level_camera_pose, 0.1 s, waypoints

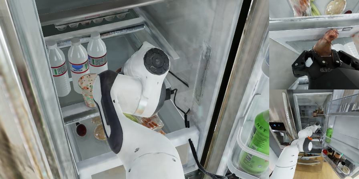R -37 726 816, -26 72 64, -95 -5 -32, 58. Camera 950, 0 69 72, 100 0 0
R491682454474572564405495468058

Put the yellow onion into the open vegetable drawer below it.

R493672444475572564405495468018
